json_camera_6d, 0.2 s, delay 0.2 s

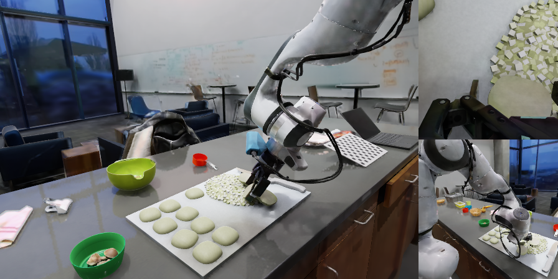R 125 171 813, -47 78 41, 16 -38 91, 86. Camera 429, -4 -97 -26
{"arm": {"position": [0.125, 0.171, 0.813], "rotation": [-0.866, -0.497, -0.053, 0.162, -0.379, 0.911], "gripper": 0.086}}

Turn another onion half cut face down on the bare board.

{"arm": {"position": [0.131, 0.173, 0.815], "rotation": [-0.870, -0.492, -0.043, 0.170, -0.380, 0.909], "gripper": 0.048}}
